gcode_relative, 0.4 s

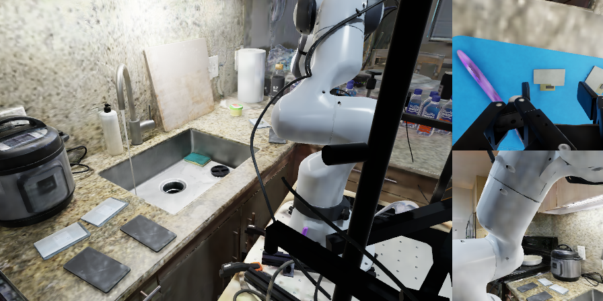R 154 -664 54, -1 1 -100, 100 6 -1, 56. Camera -89 639 577, 42 -78 -47, -88 -48 0

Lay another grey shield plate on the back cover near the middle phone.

G91 G1 X0.9 Y0.2 Z0.0 A0.0 B0.0 C0.0 S55.6
